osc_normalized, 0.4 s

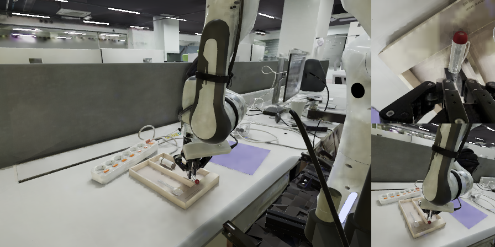R 415 97 27, 14 -7 -99, 45 89 0, 13. Camera -6 516 407, 70 -65 -31, -68 -73 0

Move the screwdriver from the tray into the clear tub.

[0.000, 0.002, 0.014, 0.000, 0.000, 0.000, 1.00]
